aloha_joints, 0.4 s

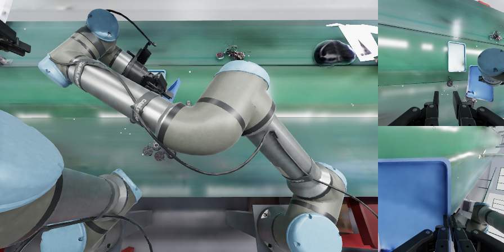R joints -32 -145 -36 -145 81 76, 459 75 179, -29 -79 -54, -6 -55 83, 6. L joints -43 -88 -87 -103 65 46, 480 470 381, 24 -39 -89, 0 -91 41, 26. Camera 76 1 759, 40 0 -91, 0 -100 0
[-0.752, -1.532, -1.521, -1.806, 1.138, 0.797, 0.30, -0.565, -2.539, -0.620, -2.534, 1.422, 1.318, 0.07]

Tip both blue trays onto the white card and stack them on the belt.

[-0.752, -1.532, -1.521, -1.806, 1.138, 0.797, 0.29, -0.651, -2.358, -0.928, -1.927, 1.424, 1.071, 0.00]
